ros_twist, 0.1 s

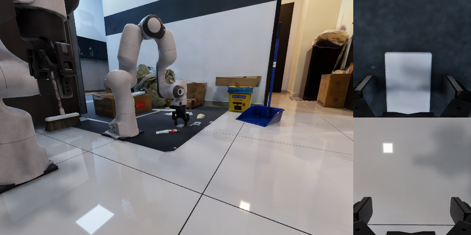R 330 -242 315, 0 0 -100, -100 0 0, 85. L 198 592 13, 0 0 -100, -100 4 0, 72. Camera 740 -413 347, -48 84 -24, 87 50 0

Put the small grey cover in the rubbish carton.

right_twist: {linear: {x: 0.000, y: 0.000, z: 0.000}, angular: {x: 0.00, y: 0.00, z: 0.00}}
right_gripper: {position: 0.085}
left_twist: {linear: {x: 0.000, y: 0.003, z: -0.011}, angular: {x: 0.00, y: 0.00, z: 0.00}}
left_gripper: {position: 0.072}
